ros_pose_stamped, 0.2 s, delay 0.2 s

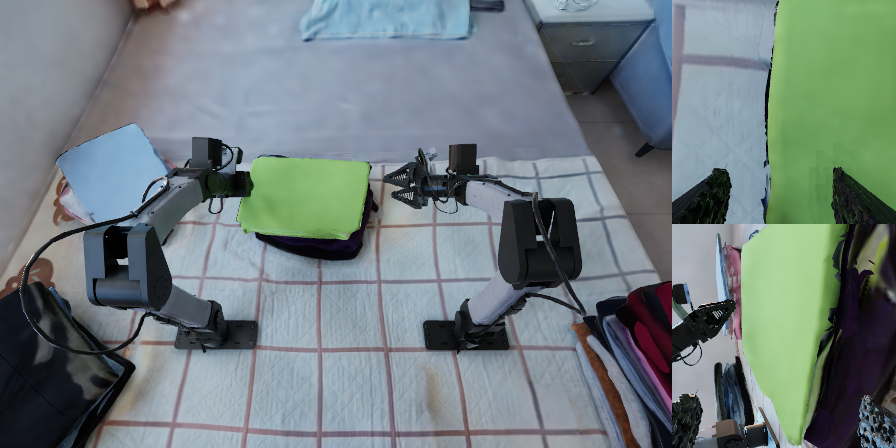R 356 -140 140, 24 90 -36, 0 -37 -93, 80. L 386 273 111, 55 -14 -83, -7 -99 12, 51. Camera -137 -11 848, 48 2 -88, 1 -100 -2
right_pose: {position: {x: 0.3562, y: -0.1404, z: 0.1398}, orientation: {x: -0.821, y: 0.069, z: -0.101, w: 0.558}}
right_gripper: {position: 0.0795}
left_pose: {position: {x: 0.3859, y: 0.2732, z: 0.1108}, orientation: {x: 0.956, y: -0.015, z: 0.286, w: 0.069}}
left_gripper: {position: 0.0512}

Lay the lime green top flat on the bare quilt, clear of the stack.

right_pose: {position: {x: 0.3587, y: -0.1362, z: 0.1468}, orientation: {x: -0.789, y: 0.056, z: -0.069, w: 0.608}}
left_pose: {position: {x: 0.3840, y: 0.2724, z: 0.1100}, orientation: {x: 0.956, y: -0.015, z: 0.284, w: 0.071}}
left_gripper: {position: 0.0504}
